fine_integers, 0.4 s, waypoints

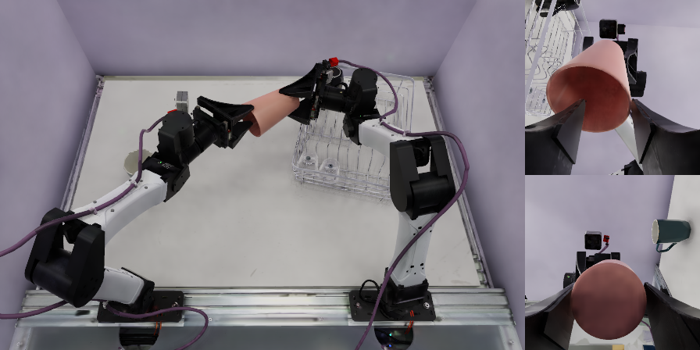R 444 -44 260, 26 96 0, -2 1 -100, 67. L 376 50 284, 79 -60 -13, 10 -8 99, 49. Camera -165 16 968, 49 -1 -87, 0 -100 1
44382,-4434,26025,-15526,2276,-1897,6726,37553,4959,28372,15629,7782,6824,4888

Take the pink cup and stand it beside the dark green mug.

44382,-4434,26026,-15526,2276,-1897,2618,38784,3460,30488,15242,7483,7091,5038
